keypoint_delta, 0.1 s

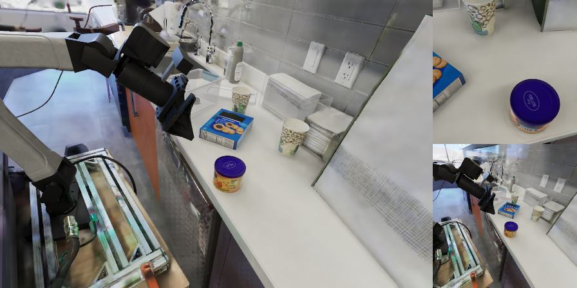R -44 298 486, 79 57 22, 25 1 -97, 74. Camera 455, 6 57 82, 99 -11 0

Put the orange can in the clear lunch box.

R507543490521474496515473495
